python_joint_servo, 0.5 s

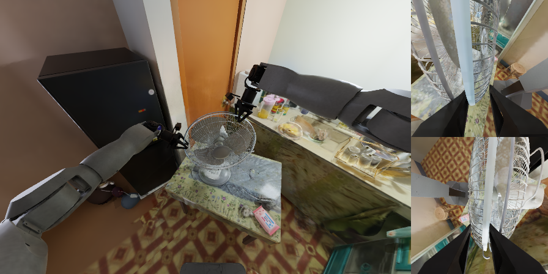R joints -92 -32 94 65 -25 -29 93, 684 -102 561, -29 31 -91, 96 11 -27, 34. L joints 52 45 -61 -68 40 9 78, 644 173 401, -15 -87 -47, -98 6 20, 37. Torso joints -127. Base. Camera 155 60 949, 71 0 -70, 1 -100 0
right.servo_j([-1.611, -0.559, 1.641, 1.140, -0.443, -0.513, 1.624])
right.gripper.move(0.034)
left.servo_j([0.910, 0.787, -1.063, -1.189, 0.698, 0.151, 1.366])
left.gripper.move(0.037)
torso.move(-0.127)
base.move(0.000, 0.000, 0.000)

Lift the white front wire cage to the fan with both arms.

right.servo_j([-1.610, -0.561, 1.643, 1.142, -0.441, -0.511, 1.616])
right.gripper.move(0.000)
left.servo_j([0.916, 0.799, -1.061, -1.188, 0.702, 0.151, 1.352])
left.gripper.move(0.052)
